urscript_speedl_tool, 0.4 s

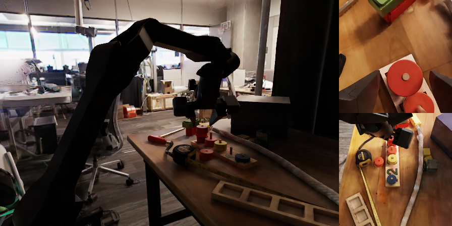R 98 175 652, -4 86 52, 100 1 8, 48. Camera 249, 0 21 98, 100 2 0

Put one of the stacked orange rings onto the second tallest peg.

speedl(in_tool([-0.052, -0.008, -0.033, -0.37, 0.02, 0.62]), a=5)
rq_move(112)
